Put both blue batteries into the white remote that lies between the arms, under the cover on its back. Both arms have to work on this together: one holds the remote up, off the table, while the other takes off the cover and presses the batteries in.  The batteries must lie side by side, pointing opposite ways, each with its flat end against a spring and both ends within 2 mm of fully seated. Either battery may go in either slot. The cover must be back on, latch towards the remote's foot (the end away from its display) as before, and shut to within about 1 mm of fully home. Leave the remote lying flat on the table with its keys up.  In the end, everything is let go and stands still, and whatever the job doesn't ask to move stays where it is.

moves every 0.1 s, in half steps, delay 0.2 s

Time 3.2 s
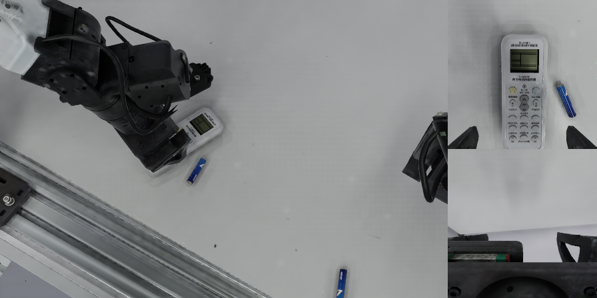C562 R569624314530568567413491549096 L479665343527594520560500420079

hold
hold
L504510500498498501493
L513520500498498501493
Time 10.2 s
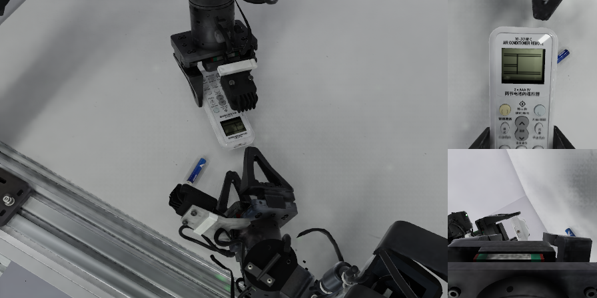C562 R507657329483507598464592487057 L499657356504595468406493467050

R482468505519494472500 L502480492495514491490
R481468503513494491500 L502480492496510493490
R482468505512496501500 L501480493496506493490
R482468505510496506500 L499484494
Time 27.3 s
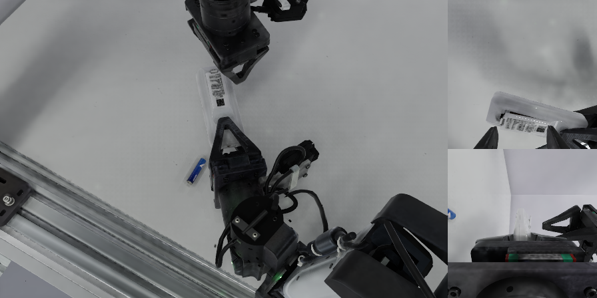C562 R502652341481502598500400502022 L503642357506600502546499411043

L480480513505326502500
L483480514506322499500
L485486515507368501500
L485492515507414501500
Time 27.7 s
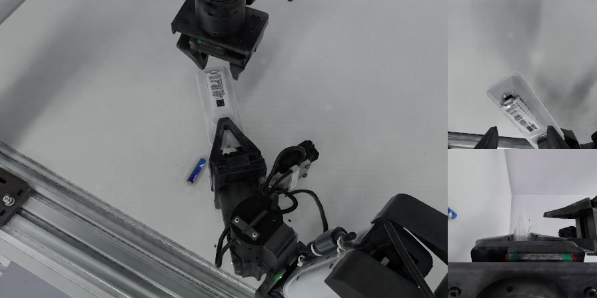C562 R502652341481502598500400502022 L500642356500600501595500470043

L485498515506452503500
L485504515506474503500
L485506515506484503500
L485502515506488503500
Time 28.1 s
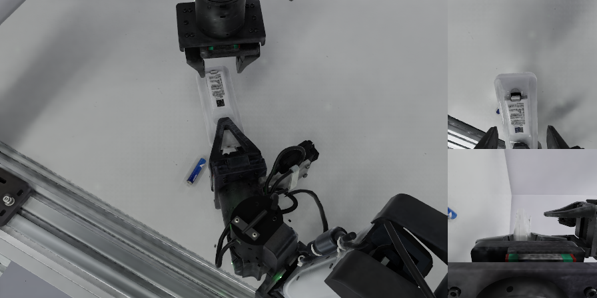C562 R502652341481502598500400502022 L500642357500600501599500511043

L487494514508492502500
L487490514508492502500
L487490514506494503500
L485490515506494503500
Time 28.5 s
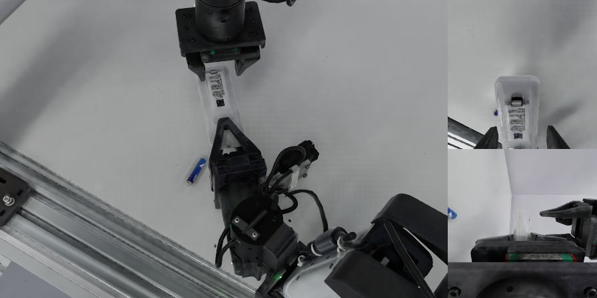C562 R502652341481502598500400502022 L500644357500600501599500515043

L486488512506496503500
L487490509506496503500
L488490504
L491490500
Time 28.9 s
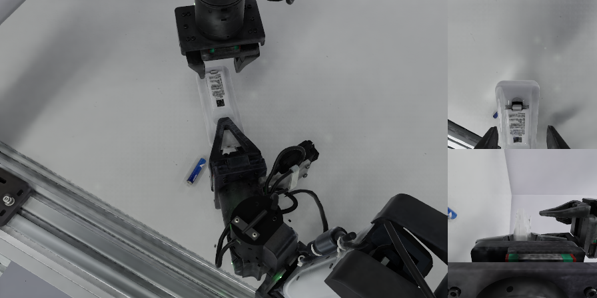C562 R502652341481502598500400502022 L499644358499600503599501517043

L495490498
L498490496
L501492497
L503494496
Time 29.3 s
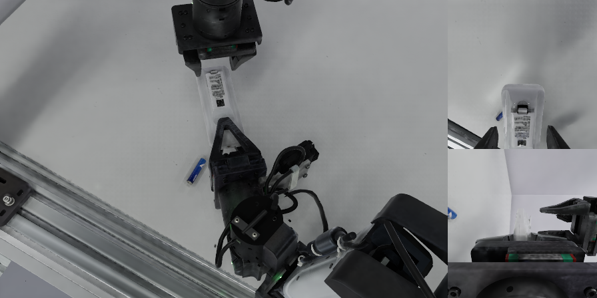C562 R502652341481502598500400502022 L498644359497600504598502518043

L504498498
L504500498
hold
hold
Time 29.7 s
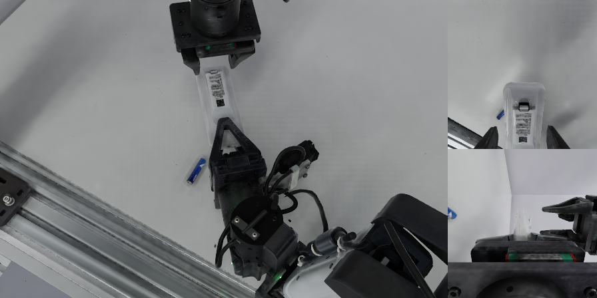C562 R502652341481502598500400502022 L498643359497600504598502518043

L504510498
L503520496
L503526496
L504526498
L508522498
L511522499
L509524500
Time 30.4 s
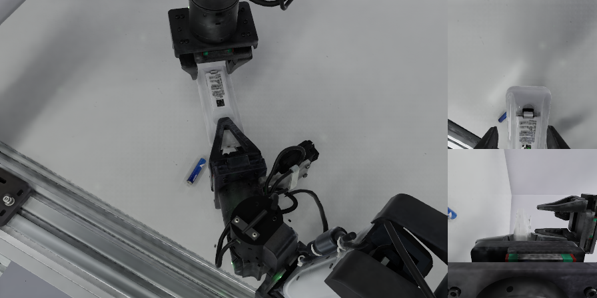C562 R502652341481502598500400502022 L497646358496600504598503518043

L508518498
L509516500500500496493
L508516498500500496493
L506514499
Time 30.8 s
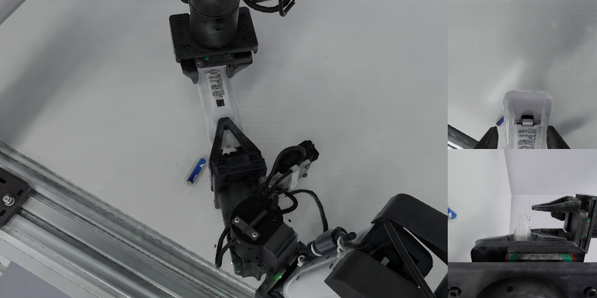C562 R502652341481502598500400502022 L497648358496600504598503518042

L506510499
L508504498
L506504499
L506504499
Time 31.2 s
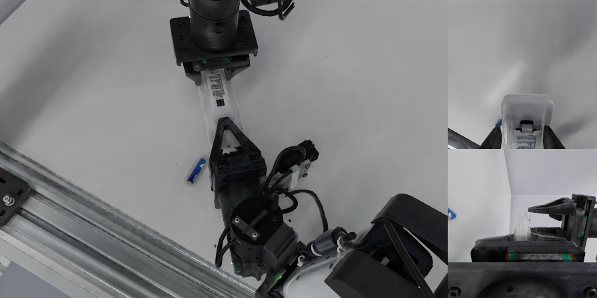C562 R502652341481502598500400502022 L497649358497600504598502518037

L504504498
L504502498
hold
hold
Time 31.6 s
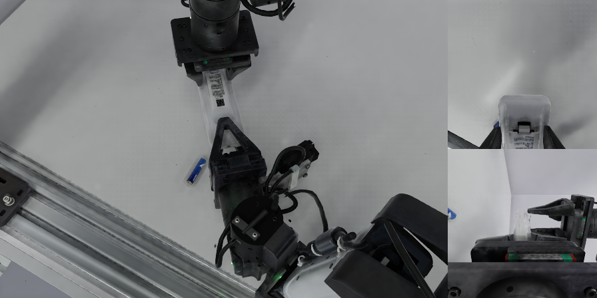C562 R502652341481502598500400502022 L498650359498600504598501518037

hold
hold
L501500497498502501479
L501500497498502501479
L501500497498500501487
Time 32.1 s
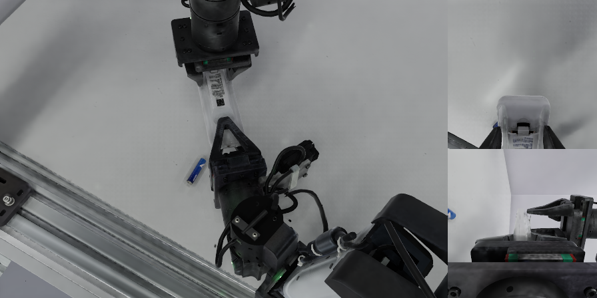C562 R502652341481502598500400502022 L498650359498600504598501518033

L499500498498500501493
L499500498498502501493
L499500498498502501493
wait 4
L499498498505500502490
L499494498513500502490
L498490501521500505490
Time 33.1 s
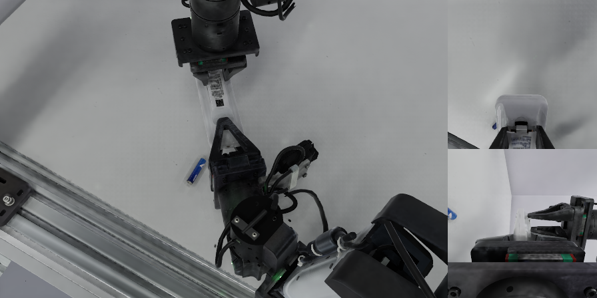C562 R501652341481502598500400502022 L498650359498600504598501519024

L497484504526500506490
L496472509519500506490
L494460514511500503490
L467464518501500502490
